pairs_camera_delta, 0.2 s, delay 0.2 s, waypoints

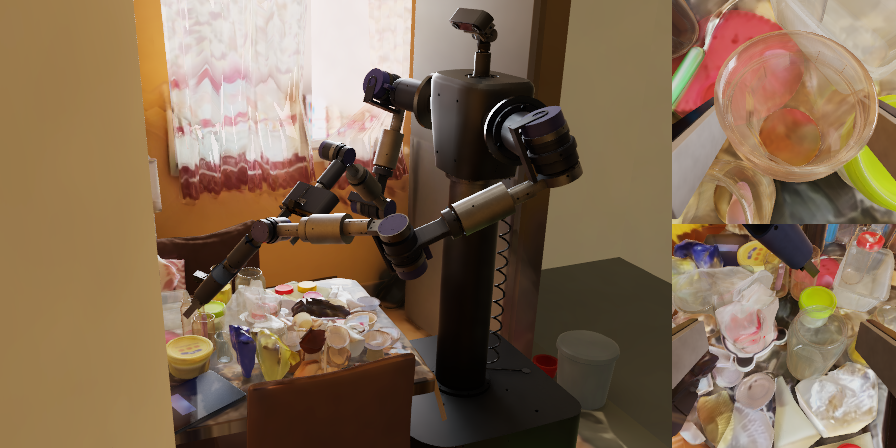R -147 31 1925, -59 74 -33, -69 -25 67, 85. L -372 219 1827, -62 65 43, 28 -33 90, 65. Camera 932, 0 -94 -34

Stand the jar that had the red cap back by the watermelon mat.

R: position x=+20 y=+9 z=+3 rotation rx=-0.1 ry=-0.2 rz=-0.2 grip=-1 | L: rotation rx=-0.1 ry=+0.2 rz=-0.3 grip=+8
